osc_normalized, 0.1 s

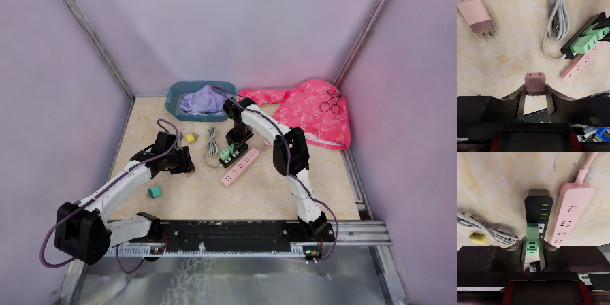R 365 -18 67, 3 3 -100, -74 -67 -5, 27. L 246 176 94, 45 -28 -85, 0 -95 32, 41. Camera -107 -21 856, 49 3 -87, 0 -100 -3

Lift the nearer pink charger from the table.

[0.000, 0.000, 0.000, 0.000, 0.000, 0.000, 0.73, 0.000, 0.000, 0.000, 0.000, 0.000, 0.000, 0.39]
